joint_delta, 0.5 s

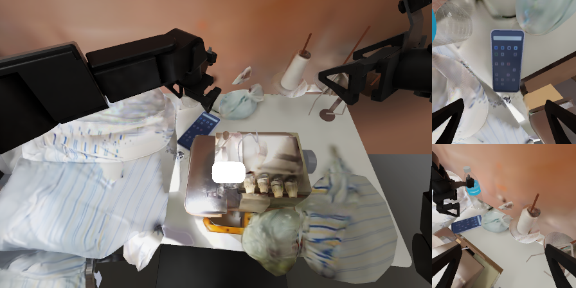R joints -14 29 -4 -124 -52 12 76, 519 -212 337, 71 50 -50, 57 -82 0, 99. L joints 63 -23 -80 83 67 25 -84, 594 88 155, 2 -1 -100, -55 -84 0, 99. Torso joints 40. Base. Camera 215 25 577, 49 0 -87, 0 -100 0

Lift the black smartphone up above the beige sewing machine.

R500500500500500500500501 L519507444472548499545501
